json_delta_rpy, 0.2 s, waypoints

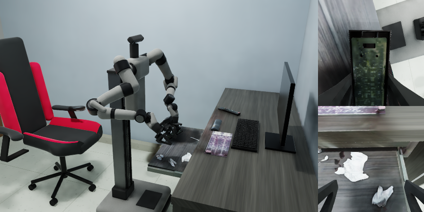R 398 -302 138, 84 -3 -54, -3 -100 1, 89. L 310 -33 32, -6 -22 -97, -95 30 -1, 43. Base. Camera 825 -1692 877, -32 88 -34, 94 34 0

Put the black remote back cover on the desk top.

{"right": {"position": {"x": 0.3, "y": 0.0, "z": 0.1}, "rotation": {"roll": 0.1, "pitch": 0.0, "yaw": 0.0}}, "left": {"position": {"x": 21.1, "y": 7.8, "z": 22.7}, "rotation": {"roll": -0.2, "pitch": -0.3, "yaw": 5.8}, "grip": 0.33}, "base": {"forward": -0.3, "left": -0.2, "turn_left": 0.0}}
